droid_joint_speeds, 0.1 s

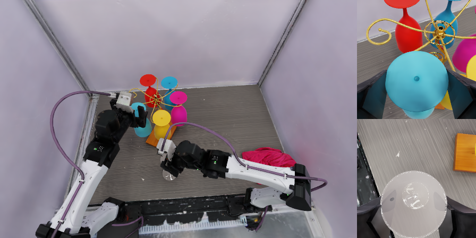R joints 66 78 66 -22 -1 -2, 161 65 229, 32 77 -56, 93 -38 1, 52. L joints -19 63 65 -13 1 1, 353 175 352, 91 -35 -20, -36 -93 -1, 76. Camera -96 26 979, 53 -3 -85, -7 -100 -1

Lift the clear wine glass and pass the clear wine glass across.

[0.01, 0.00, -0.01, 0.01, 0.01, 0.01, 0.63, 0.09, 0.04, 0.00, 0.03, 0.12, 0.02, 0.37]
